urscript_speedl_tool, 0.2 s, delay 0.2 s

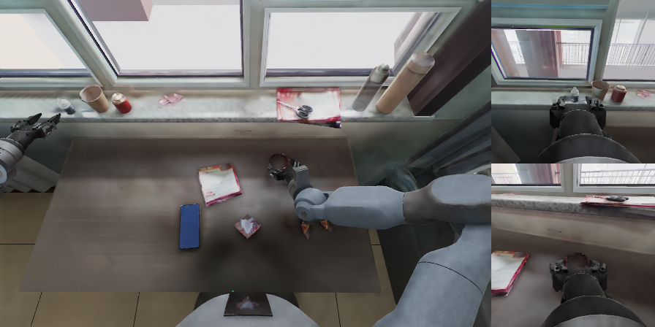R 131 878 421, -21 60 77, 97 0 26, 83. L -667 658 491, 1 38 92, 100 0 -1, 64. Camera 906, 0 91 43, 100 1 0

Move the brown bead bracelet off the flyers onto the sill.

speedl(in_tool([-0.014, 0.000, 0.014, 0.00, 0.00, 0.00]), a=5) # right
rq_move(59) # right
speedl(in_tool([0.000, 0.000, 0.000, 0.00, 0.00, 0.00]), a=5) # left
rq_move(98) # left
